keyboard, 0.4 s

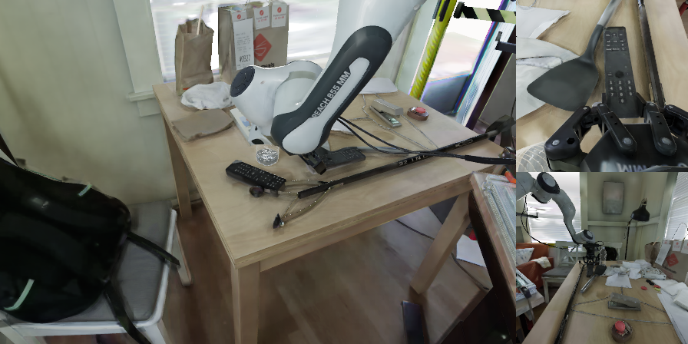R 164 520 671, 56 78 28, 43 1 -90, 46. Camera 557, 1 63 77, 100 -2 0

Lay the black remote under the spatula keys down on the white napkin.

> d5 r42 w3 k7 j14 x40
